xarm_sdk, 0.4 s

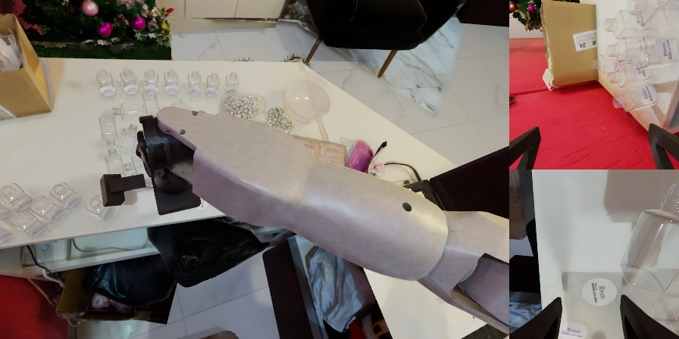R 504 -81 23, 0 0 -100, 100 5 0, 47. L 444 239 114, 93 0 -37, -37 -1 -93, 89. Camera 330 -54 551, 34 -33 -88, -25 -94 25
right.set_servo_cartesian([504.0, -81.2, 22.6, -179.8, 0.1, 93.1])
right.set_gripper_position(446)
left.set_servo_cartesian([444.2, 238.9, 113.9, -111.9, -0.8, -90.0])
left.set_gripper_position(843)

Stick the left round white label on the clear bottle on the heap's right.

right.set_servo_cartesian([506.1, -81.4, 20.2, -180.4, 0.0, 92.8])
right.set_gripper_position(455)
